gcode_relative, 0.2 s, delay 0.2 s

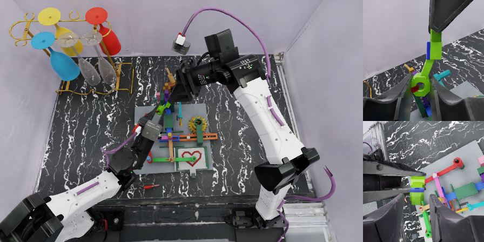R 369 10 312, 2 90 -44, 83 -26 -50, 34. L 345 51 257, 87 -44 23, -40 -90 -20, 22. Camera 73 -3 839, 37 -2 -93, -2 -100 1

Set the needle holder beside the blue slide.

T1 G91 G1 X-1.1 Y1.1 Z-1.7 A0.0 B0.0 C0.0 S28.2
T2 G91 G1 X0.0 Y0.0 Z0.0 A0.0 B0.0 C0.0 S0.0
